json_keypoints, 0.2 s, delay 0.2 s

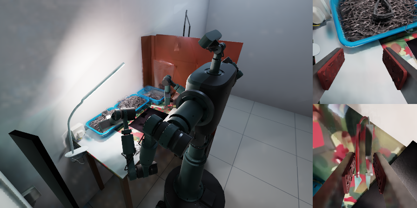R 402 -254 37, 0 0 -100, -57 82 -1, 20. L 499 283 147, 61 -19 -77, -29 -96 0, 46. Camera -176 701 826, 48 -67 -56, -81 -59 0
{"right": {"points": [401.9, -253.7, 156.9, 413.8, -270.7, 37.1, 391.0, -237.4, 36.8]}, "left": {"points": [425.7, 305.6, 238.5, 489.8, 251.1, 146.7, 509.2, 314.2, 146.6]}}

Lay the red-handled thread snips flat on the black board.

{"right": {"points": [403.7, -238.1, 157.2, 410.7, -246.7, 37.3, 399.4, -230.2, 37.1]}, "left": {"points": [425.8, 305.5, 238.6, 490.0, 251.4, 146.9, 509.2, 313.7, 146.7]}}
